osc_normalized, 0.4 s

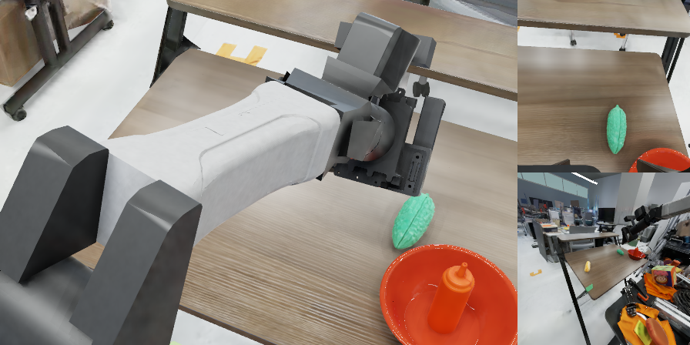R 581 -85 148, 71 -8 -70, 1 -99 13, 73. Camera 98 -190 698, 58 31 -75, 47 -88 0

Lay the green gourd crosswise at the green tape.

[0.110, -0.096, -0.277, -0.043, 0.018, -0.004, -0.99]
